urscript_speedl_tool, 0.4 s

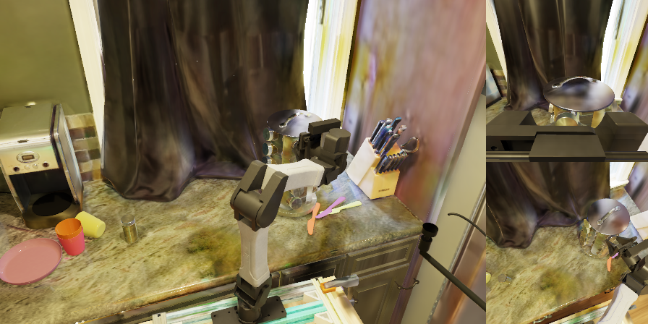R 182 667 1083, -41 4 91, 91 3 40, 41. Camera 955, 0 55 84, 100 0 0

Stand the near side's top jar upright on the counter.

speedl(in_tool([0.000, 0.002, -0.001, 0.00, 0.00, 0.00]), a=5)
rq_move(255)
